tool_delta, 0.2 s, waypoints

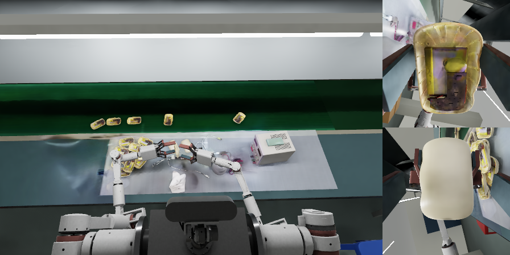R -44 1149 590, -92 17 36, 8 97 -25, 78. L -76 1157 618, 97 0 25, -6 -97 25, 58. Camera 1338, 1 84 54, 100 -2 0

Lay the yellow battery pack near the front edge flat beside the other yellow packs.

R490499510500500500501 L500504502500500501481
